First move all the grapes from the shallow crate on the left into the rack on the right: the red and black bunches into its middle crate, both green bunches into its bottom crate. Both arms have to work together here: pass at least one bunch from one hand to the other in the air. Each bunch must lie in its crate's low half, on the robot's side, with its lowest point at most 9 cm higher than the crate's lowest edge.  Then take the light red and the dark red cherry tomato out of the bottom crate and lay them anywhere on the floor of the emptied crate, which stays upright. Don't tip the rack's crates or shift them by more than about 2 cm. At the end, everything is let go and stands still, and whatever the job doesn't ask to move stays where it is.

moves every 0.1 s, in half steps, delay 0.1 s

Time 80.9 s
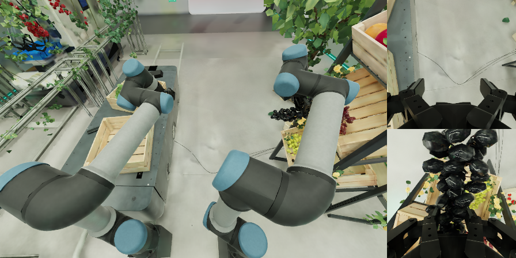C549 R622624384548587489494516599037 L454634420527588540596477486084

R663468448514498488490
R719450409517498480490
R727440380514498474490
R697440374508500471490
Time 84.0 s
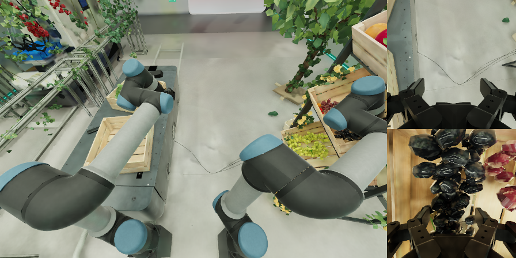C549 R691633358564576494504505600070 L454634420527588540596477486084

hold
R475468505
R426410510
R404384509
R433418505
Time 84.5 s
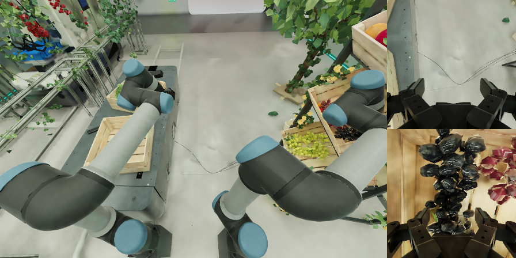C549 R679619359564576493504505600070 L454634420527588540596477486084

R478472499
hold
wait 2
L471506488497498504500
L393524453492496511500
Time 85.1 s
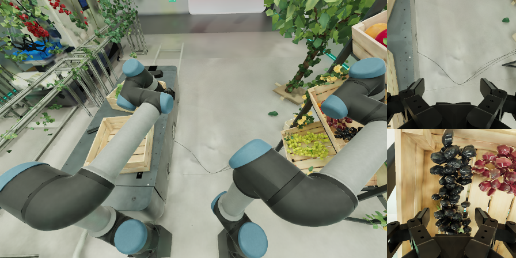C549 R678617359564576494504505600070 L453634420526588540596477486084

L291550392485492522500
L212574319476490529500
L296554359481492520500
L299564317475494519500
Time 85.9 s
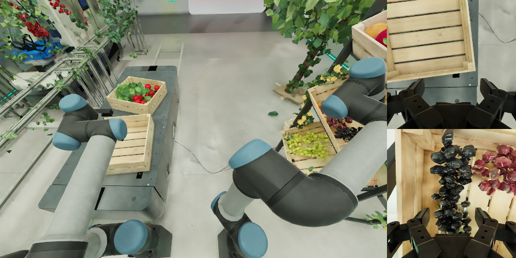C549 R678617359564576494504505600070 L386656364503599515600498497084

L412564302475496503500
L452548350482498500500
L477532402488498500500
L481526417490498501500
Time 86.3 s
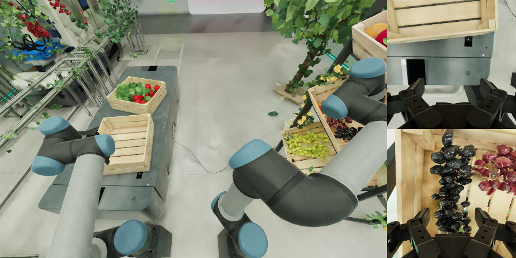C549 R678617359564576494504505600070 L372667330502600500600498500084

L497506477
hold
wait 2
R479502519
R425506562502498502500
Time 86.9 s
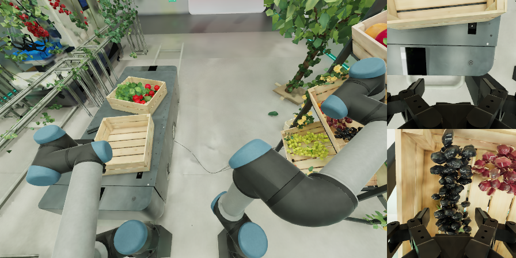C549 R678617360564576494504505600070 L372668327501600499600499500084

R351510611504494503500
R291512637506492503500
R266510629504492501500
R286508600504492499500
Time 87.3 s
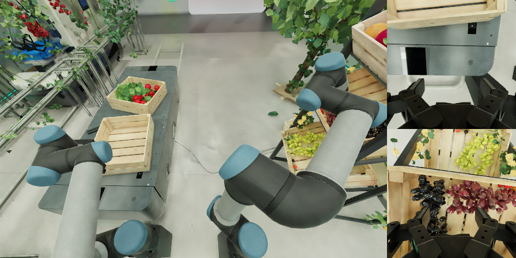C549 R646619381563577498501502600070 L372668327501600499600499500084

R350504560502494498500
R428502526
R481500507
hold
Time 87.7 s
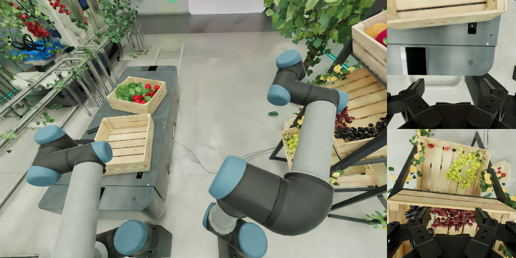C549 R627620388564577501498500600070 L372668327501600499600499500084

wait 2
R512540518500504502500
R541646552501514510500
R571786583501526520500
R556734562500522516500
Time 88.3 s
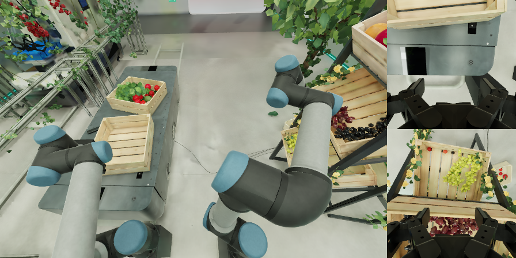C549 R633641396560580497505500600070 L372668327501600499600499500084

R550786545500526518500
R538818519499532520500
R531788512498528518500
R512732489498524514500
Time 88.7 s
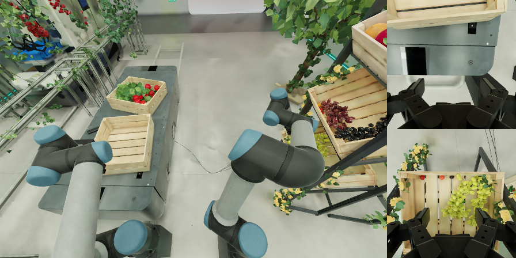C549 R641696402548587486523502597070 L372668327501600499600499500084

R502654484499516510500
R502632486499514508500
R501536496
R500506500
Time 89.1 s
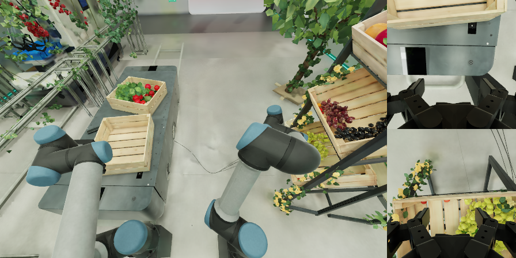C549 R641714400544588483530503595070 L372668327501600499600499500084

R500506500
R500506500
hold
hold
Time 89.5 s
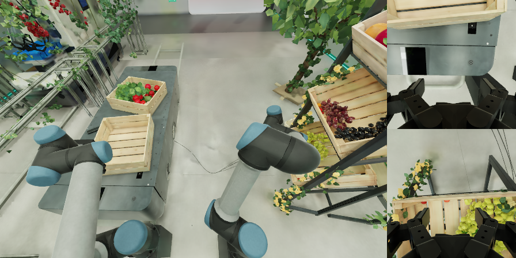C549 R641715400544588483530504595070 L372668327501600499600499500084

hold
R500502498500500500472
R500502498500500500472
R500502498500500500472
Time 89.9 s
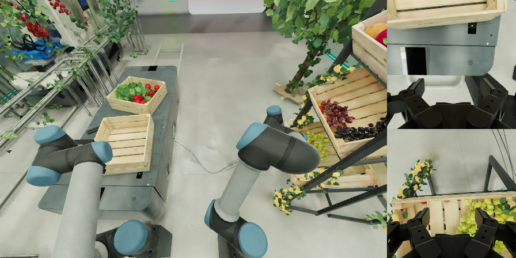C549 R641715400544588483530504595055 L372668327501600499600499500084

R502500500500498500487
hold
hold
hold
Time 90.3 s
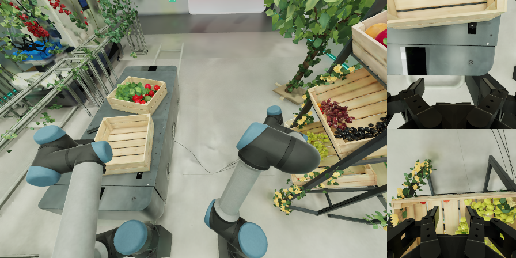C549 R641715400544588483529504596042 L372668327501600499600499500084

hold
R542540486496500501500
R634630450490498503500
R710714400483498504500
R657662419488498502500
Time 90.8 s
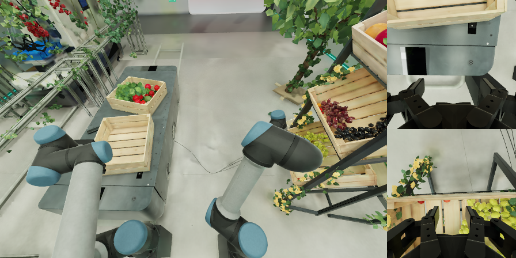C549 R660734392543588479529509595042 L372668327501600499600499500084

R602612431492498501500
R536536475
R529530480
hold
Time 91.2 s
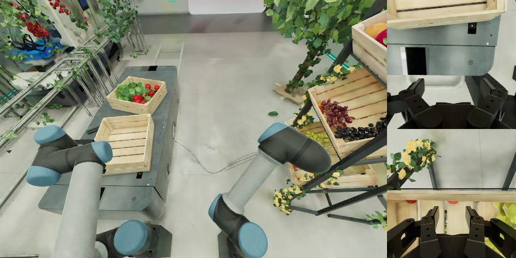C549 R673749383543587476528513595042 L372668327501600499600499500084

R502496502
R502496502
R502496502
R502496502
hold
R517528494
R546586476
R557612468498500502500
R538578475
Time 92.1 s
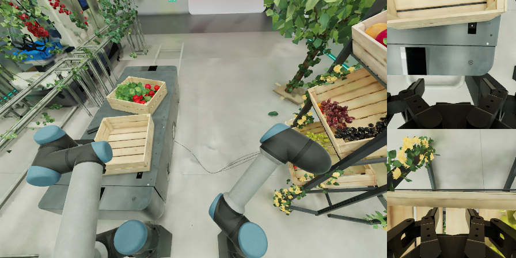C549 R680761380543587476528513595042 L372668327501600499600499500084

R511526491
hold
hold
hold
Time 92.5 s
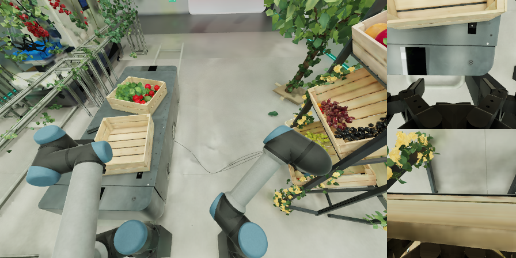C549 R681763379542587475528514595042 L372668327501600499600499500084

R500504498500500500460
R502504498500500500460
R502504498500500500460
R500504498500500500473
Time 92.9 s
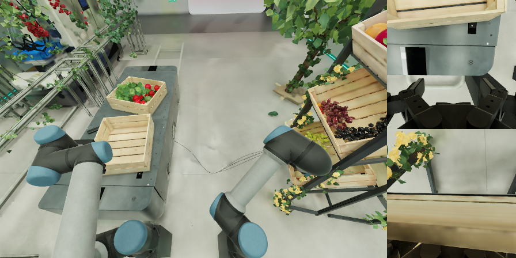C549 R681763379543587475527513595024 L372668327501600499600499500084

R500504498500502500476
R500504498500502500476
R500504498500500500476
hold
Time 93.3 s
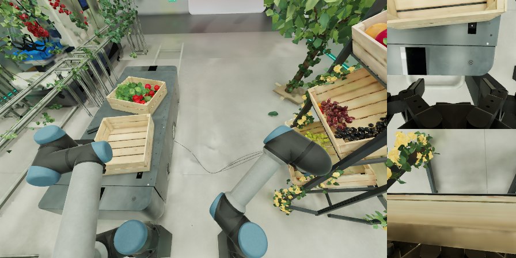C549 R681763379543587475528513595024 L372668327501600499600499500084

hold
hold
hold
R483456518499502496490
R446356557496502483490
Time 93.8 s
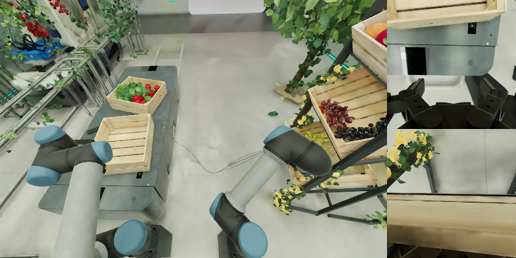C549 R681762379543587475528513595024 L372668327501600499600499500084

R405262588496502473490
R426314566499500478490
R442366542502500484490
R477446517501500492490
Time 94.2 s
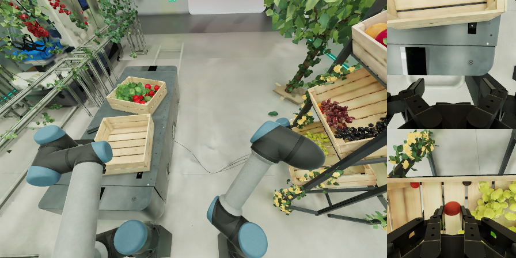C549 R668733390553581473530512595024 L372668327501600499600499500084

R480454513
R500490502
R497492504
R499492504
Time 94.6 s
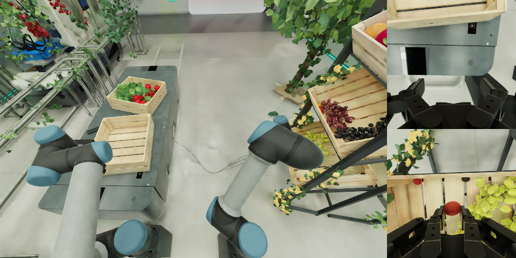C549 R666728392555579473531511595024 L372668327501600499600499500084

R499492504
R500492502
R500494502
R500496502
hold
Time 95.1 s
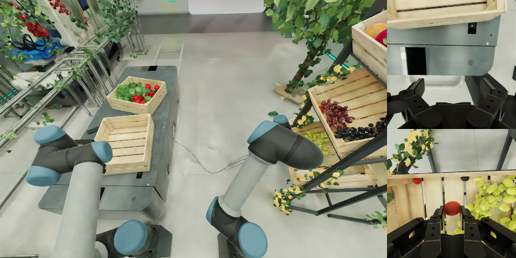C549 R666727392555579473531511595024 L372668327501600499600499500084

hold
R492498511502500500490
R468498544506496503490
R429496591509492505490
R382494639515488508490
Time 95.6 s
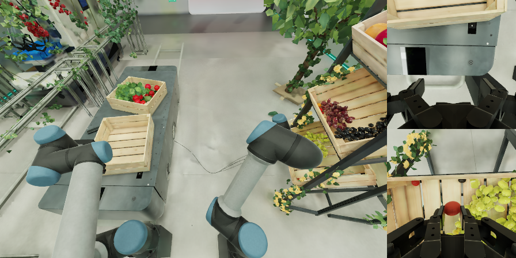C549 R661726399555581477528508596024 L372668327501600499600499500084

R334494675519486511490
R281492698520484513490
R342496632513488510490
R306494633512488512490
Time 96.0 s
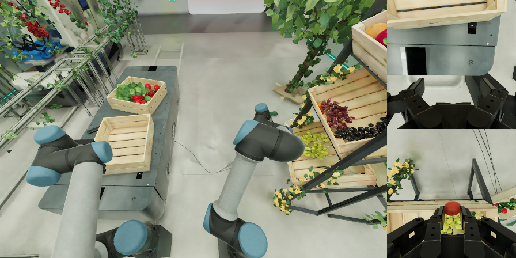C549 R628723431551586491519498598024 L372668327501600499600499500084

R249490639514486518490
R271490624514488516490
R239488603512486518490
R185482589511486522490
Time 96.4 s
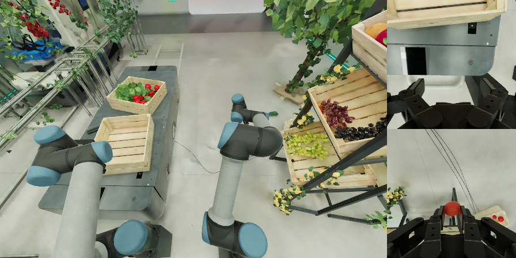C549 R583720453542591503512491599024 L372668327501600499600499500084

R214482581509486519490
R195482544505488521490
R151476512503486523490
R186478509503488521490
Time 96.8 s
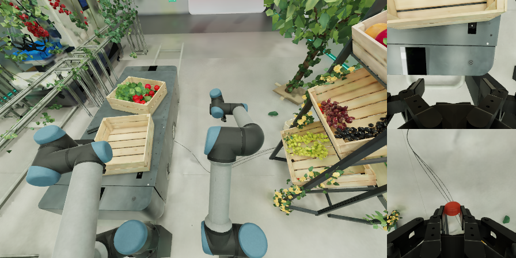C549 R531715462530595510505488599024 L372668327501600499600499500084

R189476469499488520490
R165472429495488520490
R198474434496490518490
R218476404494492517490
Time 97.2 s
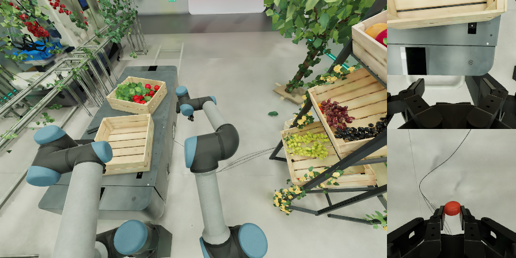C549 R471708453517598511499489599024 L372668327501600499600499500084

R215472370492490517490
R246476382492492515490
R278478368490492513490
R290478352490494511490
